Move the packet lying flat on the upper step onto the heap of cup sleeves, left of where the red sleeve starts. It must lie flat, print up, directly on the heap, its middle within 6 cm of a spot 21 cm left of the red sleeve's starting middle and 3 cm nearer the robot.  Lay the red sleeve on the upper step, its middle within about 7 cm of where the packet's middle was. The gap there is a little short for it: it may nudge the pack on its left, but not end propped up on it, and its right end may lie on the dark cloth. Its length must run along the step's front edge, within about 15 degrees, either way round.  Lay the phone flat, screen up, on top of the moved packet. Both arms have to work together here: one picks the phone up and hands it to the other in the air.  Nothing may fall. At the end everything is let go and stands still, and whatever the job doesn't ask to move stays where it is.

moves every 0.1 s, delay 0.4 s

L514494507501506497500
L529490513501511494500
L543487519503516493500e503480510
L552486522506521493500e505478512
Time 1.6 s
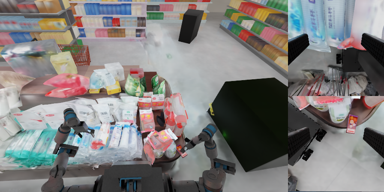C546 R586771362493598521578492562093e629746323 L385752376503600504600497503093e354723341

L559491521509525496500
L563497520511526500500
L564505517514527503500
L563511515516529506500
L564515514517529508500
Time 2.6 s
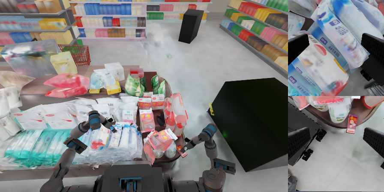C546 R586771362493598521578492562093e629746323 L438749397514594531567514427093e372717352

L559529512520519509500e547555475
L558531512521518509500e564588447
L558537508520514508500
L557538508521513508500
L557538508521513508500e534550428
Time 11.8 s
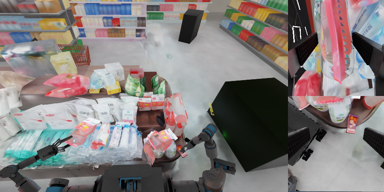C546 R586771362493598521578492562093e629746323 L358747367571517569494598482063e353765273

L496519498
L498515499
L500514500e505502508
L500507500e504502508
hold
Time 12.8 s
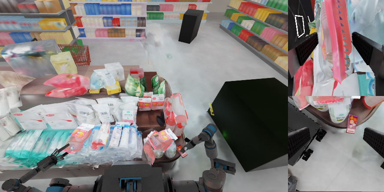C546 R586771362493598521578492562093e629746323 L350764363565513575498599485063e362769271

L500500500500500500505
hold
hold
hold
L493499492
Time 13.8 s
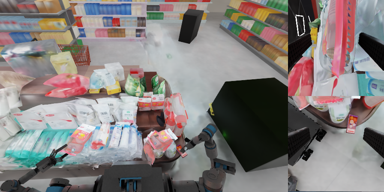C546 R586771362493598521578492562093e629746323 L348764361565513575499599485085e361769271

L485492486
L496498496
L500500499
hold
hold
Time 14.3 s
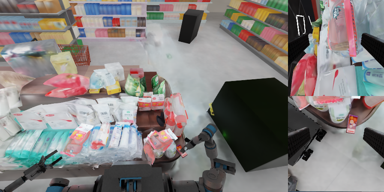C546 R586771362493598521578492562093e629746323 L337759348564513576497599485092e352764269

L507490507496507504500
L513480514492514509500
L518472522490519513500
L524468526487523515500
L533470530488523517500e459452549
L539474534489523517500e468449555
L544482536491520516500
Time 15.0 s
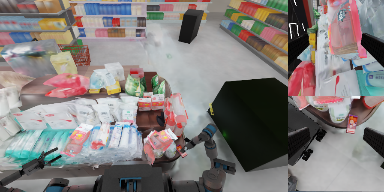C546 R586771362493598521578492562093e629746323 L341754352573525564487596477092e344758274

L546489536493515514500
L550497535495513513500
L551502534496513513500
L551507533496515515500e522473561
L550510531496516518500e535469568
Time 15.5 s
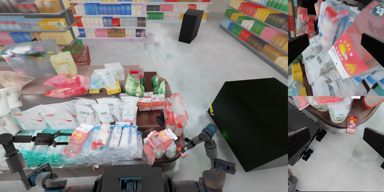C546 R586771362493598521578492562093e629746323 L364742372578560520447579469092e326732300

L549513529495519522500
L549517528494522525500
L545518524494523525500
L542517521494524525500
L520510512496512515500
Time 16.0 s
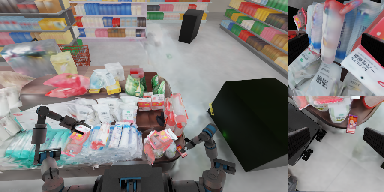C546 R586771362493598521578492562093e629746323 L390748389556582492418554481092e339715330

L508500503500502503500
Le503503500
Le504503501
hold
hold
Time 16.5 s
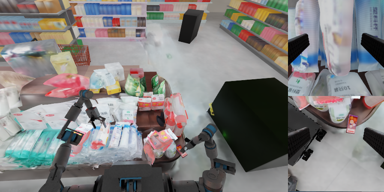C546 R586771362493598521578492562093e629746323 L406755398522593472403525505092e367697354

hold
hold
L502511500
L505523500
L505524499
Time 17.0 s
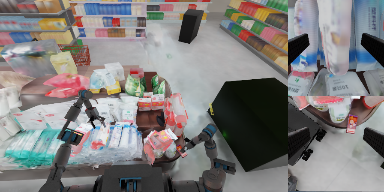C546 R586771362493598521578492562093e629746323 L405755398523593472403525504092e367698354

L504521499499501500500
L503518499e507514500
L504517499e506515499
L505517499
L504516500
L504516500
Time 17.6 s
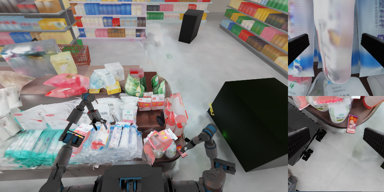C546 R586771362493598521578492562093e629746323 L407766398522593472403525505092e368704353

L504517500
L502510499500500500460
L501503499500500500460
L500500500500500501460
L500500500500500501460
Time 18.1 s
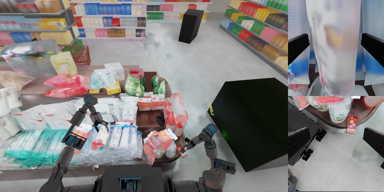C546 R586771362493598521578492562093e629746323 L409775398523593472403525504092e369710353

L500500500500500500460
L500500500500500500460
hold
hold
hold
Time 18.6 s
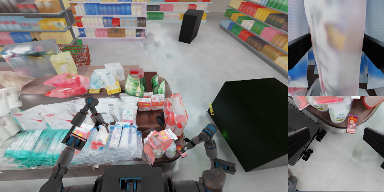C546 R586771362493598521578492562093e629746323 L410776398522593472403524505079e370710353

hold
L501485499
L502471498
L503463498
L503459497
L502476499
L501495500
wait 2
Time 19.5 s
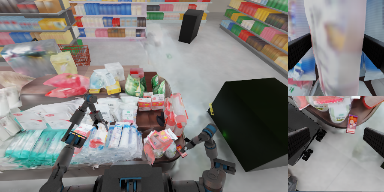C546 R586771362493598521578492562093e629746323 L411762397521593471403524505079e370706354

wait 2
L515495502501493500490
L531490504502487500490
L544489507503483499490
L552489509503479499490
L557493512502478497490e527516501
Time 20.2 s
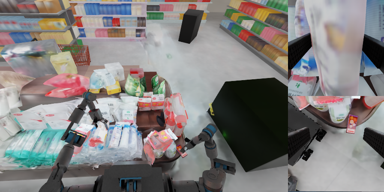C546 R586771362493598521578492562093e629746323 L413759397522594473403523500079e372704354

L559497514502476496490e530520500
L560501515502475495490
L559505517501476493490
L557507518500476492490
L557509518501475492490
